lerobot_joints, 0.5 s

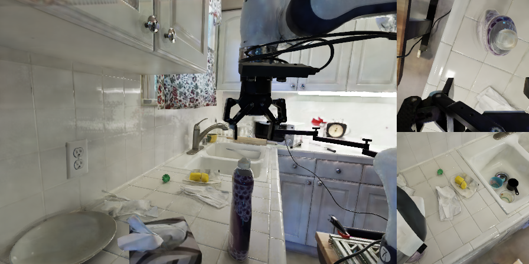R joints 10 -25 -3 -124 -1 99 83, 418 49 479, -3 0 -100, 97 24 -3, 82. Camera 449 572 575, 20 -97 -16, -98 -21 3
{"j1.pos": 10.1, "j2.pos": -25.0, "j3.pos": -3.0, "j4.pos": -124.1, "j5.pos": -0.9, "j6.pos": 98.7, "j7.pos": 83.3, "grip.pos": 99}

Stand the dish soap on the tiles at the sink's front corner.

{"j1.pos": 11.6, "j2.pos": -22.1, "j3.pos": 0.2, "j4.pos": -123.1, "j5.pos": -0.1, "j6.pos": 102.2, "j7.pos": 85.4, "grip.pos": 100}
